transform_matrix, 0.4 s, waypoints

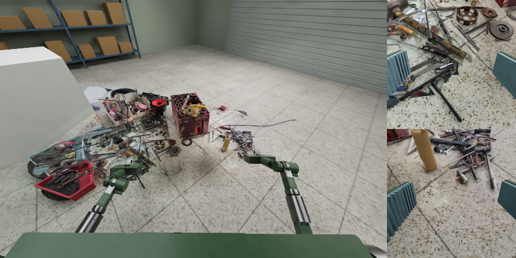R 679 -405 256, 72 -1 -70, -1 -100 0, 86. L 632 395 207, 74 0 -67, 2 -100 3, 86. Base. Camera 139 -1 1007, 73 0 -68, 0 -100 1
right matrix: 0.697 -0.014 0.717 0.679 -0.010 -1.000 -0.009 -0.405 0.717 0.000 -0.697 0.256; gripper: 0.086
left matrix: 0.671 0.020 0.741 0.632 0.032 -0.999 -0.003 0.395 0.741 0.026 -0.671 0.207; gripper: 0.086
base: 0.000 0.000 0.000

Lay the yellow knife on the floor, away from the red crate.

right matrix: 0.695 -0.015 0.718 0.679 -0.011 -1.000 -0.011 -0.405 0.719 0.000 -0.696 0.256
left matrix: 0.670 0.020 0.742 0.632 0.032 -0.999 -0.003 0.395 0.742 0.026 -0.670 0.207
base: 0.019 -0.001 0.000
